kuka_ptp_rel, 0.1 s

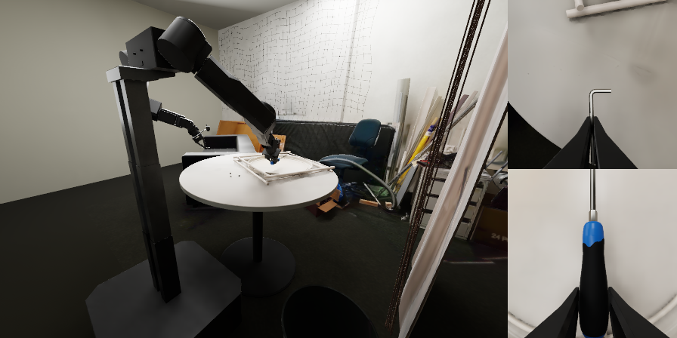R joints -48 18 76 -50 -71 -19 29, 586 -156 71, 52 13 -84, 18 -98 -4, 29. L joints 19 -58 -53 98 55 1 -39, 374 285 140, 40 -29 -87, -56 -83 2, 3. Camera -384 -854 409, 71 63 -31, 67 -75 0

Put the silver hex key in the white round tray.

R: PTP_REL {A1 0.09, A2 -1.19, A3 0.10, A4 3.15, A5 0.06, A6 1.79, A7 -1.33}
R: GRIP(0.0)
L: PTP_REL {A1 0.56, A2 -0.32, A3 0.01, A4 -1.02, A5 0.34, A6 -2.47, A7 0.23}
L: GRIP(0.0)
